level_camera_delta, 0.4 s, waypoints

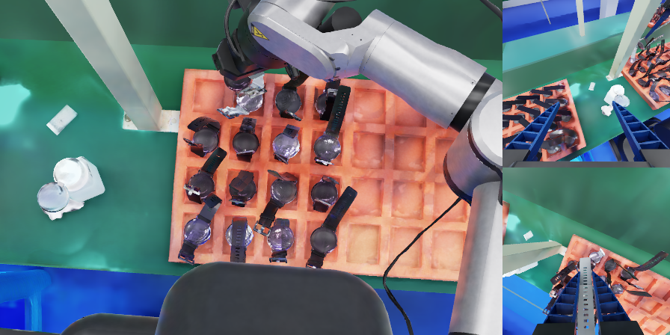R -11 963 322, -23 97 9, 91 18 36, 22. L -424 909 145, 33 60 73, 90 2 -43, 102. Camera 1142, 0 98 18, 100 0 0

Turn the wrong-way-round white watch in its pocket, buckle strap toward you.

R497499498494525503478 L500500500500500500501
